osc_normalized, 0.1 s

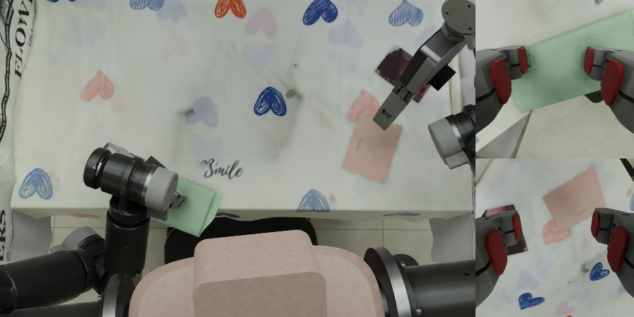R 371 -362 117, -16 7 -98, -57 80 15, 106. L 269 164 21, 9 -9 -99, -75 -67 -1, 90. Camera 81 16 1173, 19 -2 -98, -11 -99 0

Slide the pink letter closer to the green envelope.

[-0.027, 0.010, -0.031, -0.014, 0.022, -0.126, -1.00, 0.000, 0.000, 0.000, 0.000, 0.000, 0.000, -0.69]
